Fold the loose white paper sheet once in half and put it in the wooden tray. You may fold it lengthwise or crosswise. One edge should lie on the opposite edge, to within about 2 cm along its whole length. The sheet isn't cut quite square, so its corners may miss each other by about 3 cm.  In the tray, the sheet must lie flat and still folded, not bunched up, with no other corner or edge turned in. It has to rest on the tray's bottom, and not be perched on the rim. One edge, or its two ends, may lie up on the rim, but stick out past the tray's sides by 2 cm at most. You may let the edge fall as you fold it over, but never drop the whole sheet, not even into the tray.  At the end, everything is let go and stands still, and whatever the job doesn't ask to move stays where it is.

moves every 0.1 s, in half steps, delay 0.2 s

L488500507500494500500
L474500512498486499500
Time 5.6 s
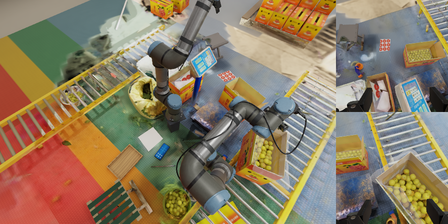C558 R652716362543588521543501410087 L575643530543588518543497410088

L438502529496468500500
L409502539494454499500
L374506547493438501500
L357508546492430498500
L346512536492426498500
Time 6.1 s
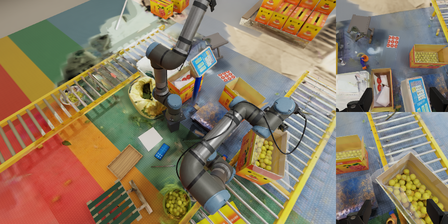C558 R652716362543588521543501410087 L563643536538589524562495422088

L345516529490426498500
L347518517492426498500
L345522510491426496500
L348524495493426497500
L348528489494426495500
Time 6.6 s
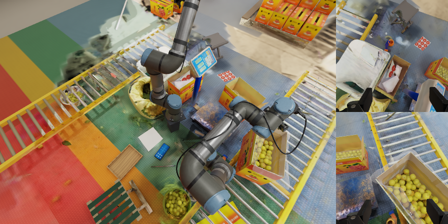C558 R652716362543588521543501410087 L529647543521591536595490469088

L353530475494424495500
L353534469494424495500
L359536456492426494500
L363542449492426494500
L368544438494426493500
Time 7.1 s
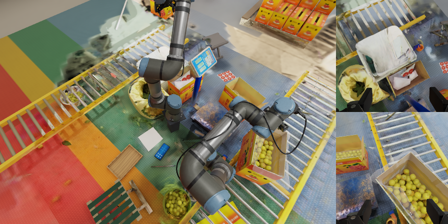C558 R652716362543588521543501410087 L494654539502593538595486529088

L372548434494426493500
L379550424497426492500
L384554417495426491500
L393560408497424492500
L398562406497426492500
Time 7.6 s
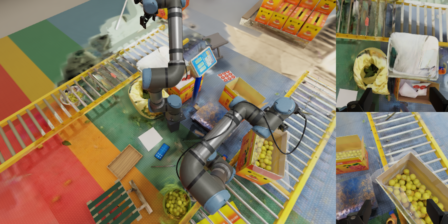C558 R652716362543588521543501410087 L465665524488595530561484577088

L409568398497426492500
L413570393497426492500
L424578388498424490500
L430580386500426491500
L441586384500426491500
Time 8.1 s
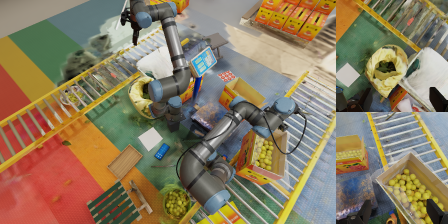C558 R652716362543588521543501410087 L443681502480597517505484599088

L447590382500428491500
L460596382502428492500
L466600383502430492500
L476604385502430492500
L480608387502432492500
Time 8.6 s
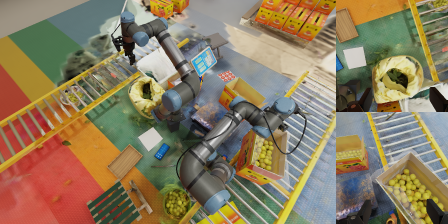C558 R652716362543588521543501410087 L430702475481598505449486585088

L492612390503434493500
L497616393503436493500
L504620398503438493500
L506622401503440493500
L514626409505442494460
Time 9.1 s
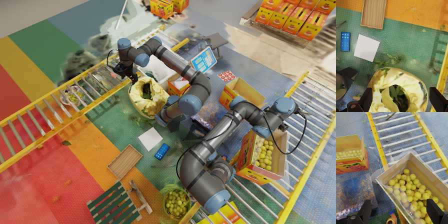C558 R652716362543588521543501410087 L427727449486599497412489546088

L516628413504444495460
L520632419504446495460
L523634422504450495460
L524638430504452495473
L526640435504454495479
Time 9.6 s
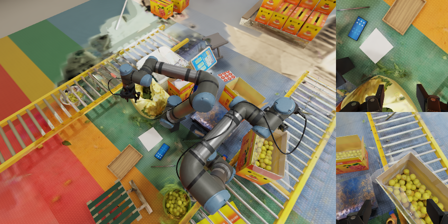C558 R652716362543588521543501410087 L430757429493600496400493503051

L525644441504456495493
L526646444504460495500
L525648450504464497500
L526648453504466497500
L526650459504468497500
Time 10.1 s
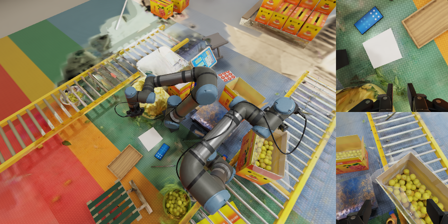C558 R652716362543588521543501410087 L436790414497600497405496468026

L526650464504470497500
L522650471501476498500
L521648474501478498500
L516640481501484498500
L515632483503486499500
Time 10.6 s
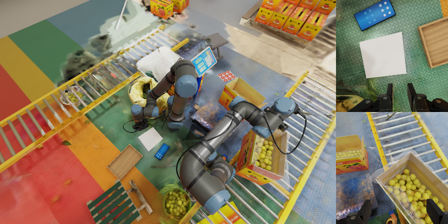C558 R652716362543588521543501410087 L441825406499600499415499447026

L510610489503492499500
L508596493501492498500
L504562497
L503542499
L498516499
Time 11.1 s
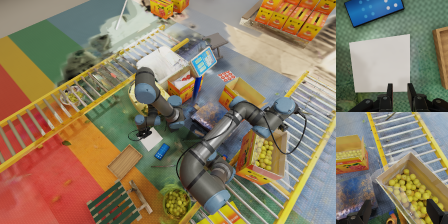C558 R652716362543588521543501410087 L444851403500600500420500440026

L497508501
hold
hold
hold
hold
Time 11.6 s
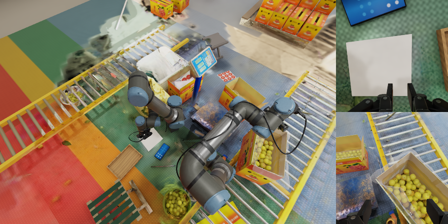C558 R652716362543588521543501410087 L444855403500600500420500439026

L495512496
L491522491
L482552481
L474574475
L470592470
L470592470
L480578477
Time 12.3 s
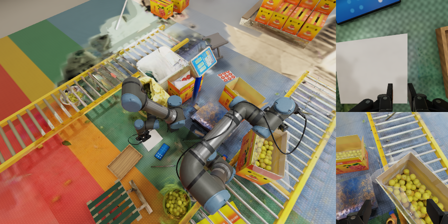C558 R652716362543588521543501410087 L440865399500600500420500439026

L489564486
L496538494
L499524497
L500510500
L500504500
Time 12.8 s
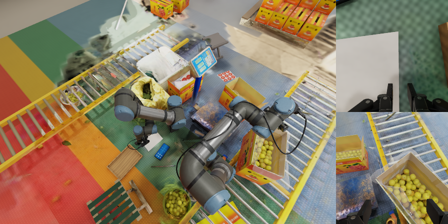C558 R652716362543588521543501410087 L436880396500600500420500439026

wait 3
L500502500
L502502501502498501500
L502504501
L503504499
L503506499
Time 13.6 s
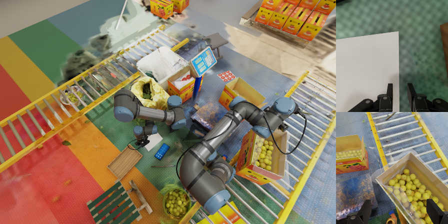C558 R652716362543588521543501410087 L436881396500600500421500439026

L502504501
L502504501
L500504500
L500504500
L500504500
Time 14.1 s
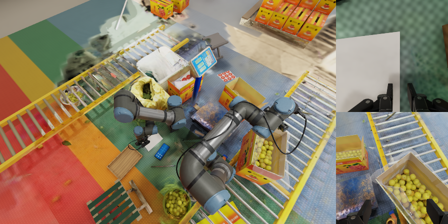C558 R652716362543588521543501410087 L437882396500600500421500439026

L502504501
L502504501
L500504500
L500504500
L500504500
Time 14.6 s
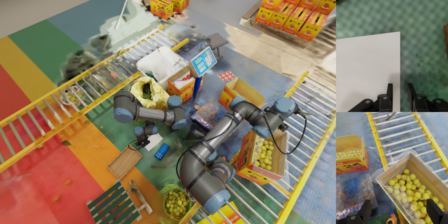C558 R652716362543588521543501410087 L437882396500600500421500439026

L502504501
L500504500
L500506500
L500504500
L502504501
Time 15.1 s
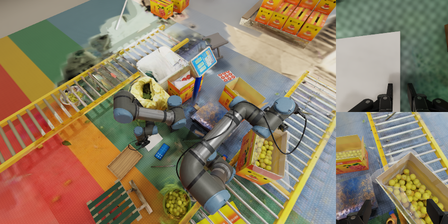C558 R652716362543588521543501410087 L437883396500600500421500439026

L502504501
L502504501
L500504500
L500500500
hold
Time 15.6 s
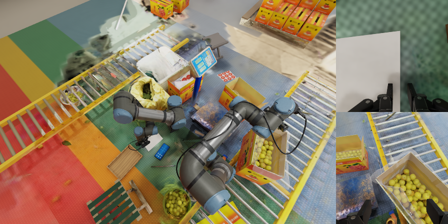C558 R652716362543588521543501410087 L437884396500600500421500439026

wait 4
L500498500500500500474
L500498500500500500474
L500498500500500500475
L500500500500500500491
L500500500500500500492
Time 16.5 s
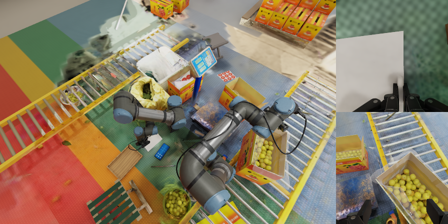C558 R652716362543588521543501410087 L437884396500600501421500439009

L500500500500500500492
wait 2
L500492500
L500486500498500499492
L502466501
L504452502
L503426504
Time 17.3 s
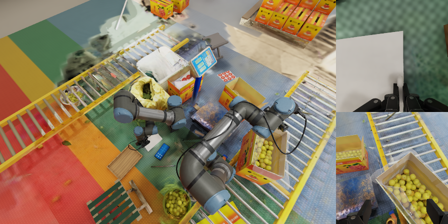C558 R652716362543588521543501410087 L437882396500600500421500439009

L503414504
L504396506
L506388507
L504382506
L502384505
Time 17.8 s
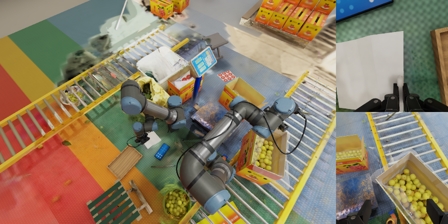C558 R652716362543588521543501410087 L438864397500600500421500439009

L491390500499508502492
L479394497499514502492
L457408489500526500492
L444418483500530500492
L423442475500544500492
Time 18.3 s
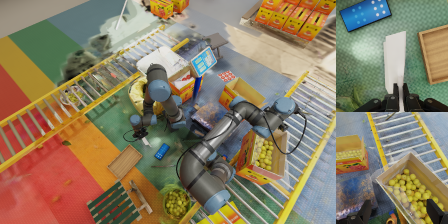C558 R652716362543588521543501410087 L437838397500600500417500444009

L414456471500552500492
L401478467500564500492
L399488466500568500492
L397500465500572500492
L398504463500572500492
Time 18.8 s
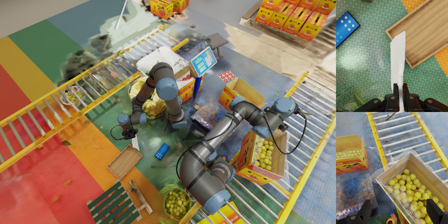C558 R652716362543588521543501410087 L418827391500600500402500480009

L398510463500570500492
L397510465500568500492
L399516466500562500492
L402520465500556500492
L418526464500544500492
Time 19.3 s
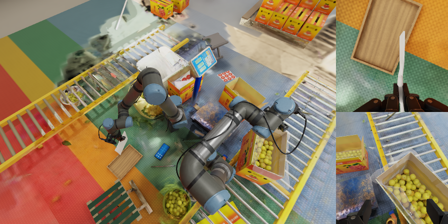C558 R652716362543588521543501410087 L394828383500600500406500535009

L431526463498536499492
L460528462498524499492
L478528461500518500492
L511528457500510500492
L526526455
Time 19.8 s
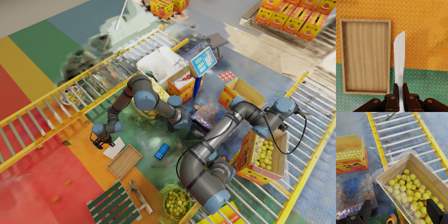C558 R652716362543588521543501410087 L378834374500600499422500562009

L546530453
L553534452
L558538452
L558538452
L558538452
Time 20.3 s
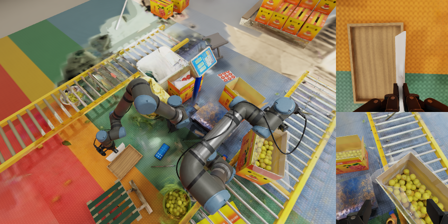C558 R652716362543588521543501410087 L386840364500600500424500565009

L559538450
L559538448
L559536450
L558536452
L557536454
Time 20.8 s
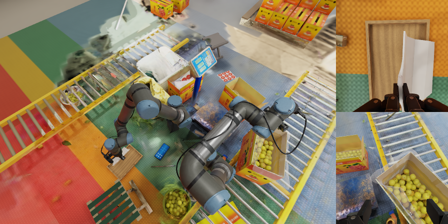C558 R652716362543588521543501410087 L399848353500600500424500565009

L553536458
L546532462
L536528470
L530524474
L520516485
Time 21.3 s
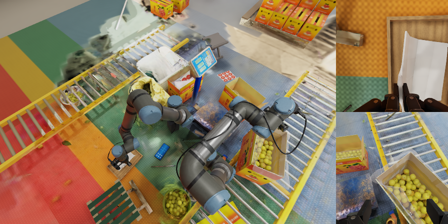C558 R652716362543588521543501410087 L411856343500600499424500565009

L514512489
L506506496
L504504497
hold
hold
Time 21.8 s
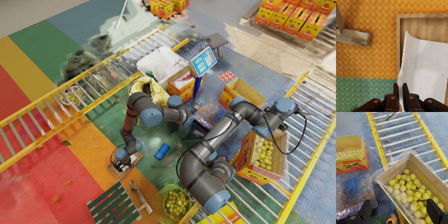C558 R652716362543588521543501410087 L415858340500600500424500565009

L493500506
L486498511503500499492
L468496527
L454496538
L441500550500504500492
L439504551
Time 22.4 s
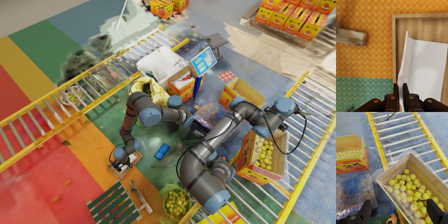C558 R652716362543588521543501410087 L412858342500600501424500565009

L441516552500506500492
L441526550500506500492
L448540546500508500492
L452548542500508500492
L462552533500508500492
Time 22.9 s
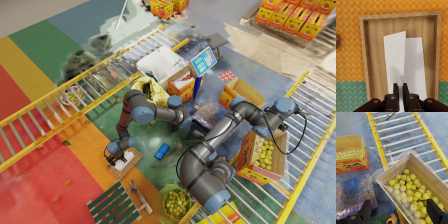C558 R652716362543588521543501410087 L398861353500600500426500568009

L468550527500506500492
L478538518
L485526513500504500492
L493510506
L496504503
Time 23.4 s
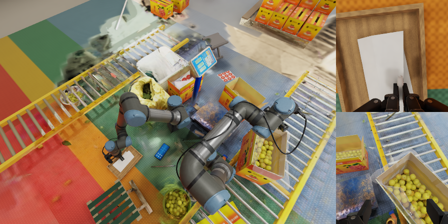C558 R652716362543588521543501410087 L391871360501600500430500571009

hold
hold
hold
L499500502500500500518
L499498502500500500518
L500498500500500500518
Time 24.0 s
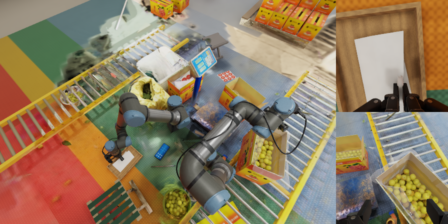C558 R652716362543588521543501410087 L390872360501600500431500572009

L500496500500500500508
L500484500
L500472500
L506442505
L513416510
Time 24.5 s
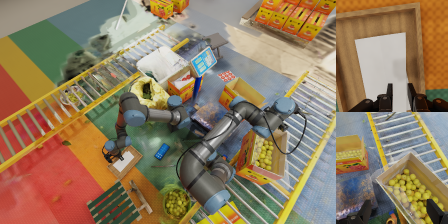C558 R652716362543588521543501410087 L390871360501600500431500572027

L519386520
L524374524
L526378525
L525388523
L517422517
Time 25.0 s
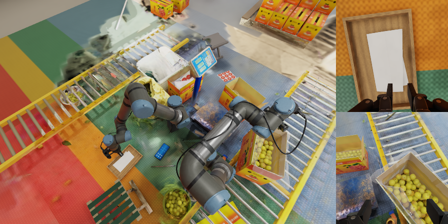C558 R652716362543588521543501410087 L394849364501600500431500572027

L512446512
L506480507
L503490504
hold
hold
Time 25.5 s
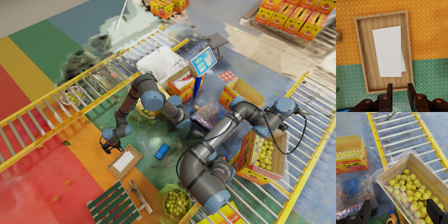C558 R652716362543588521543501410087 L397835367500600500431500572027

hold
hold
hold
hold
hold
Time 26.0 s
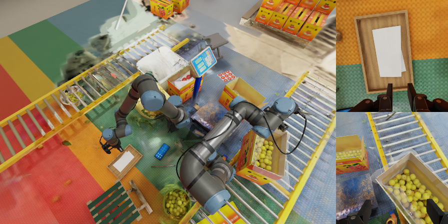C558 R652716362543588521543501410087 L397835367501600500431500572027

hold
hold
hold
hold
hold
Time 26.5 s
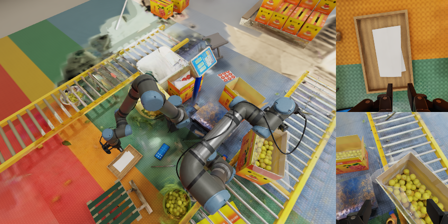C558 R652716362543588521543501410087 L397835367501600500431500572027

hold
hold
hold
hold
hold
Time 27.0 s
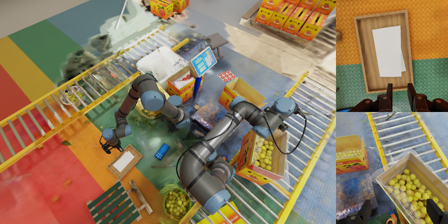C558 R652716362543588521543501410087 L397835367501600500431500572027

done
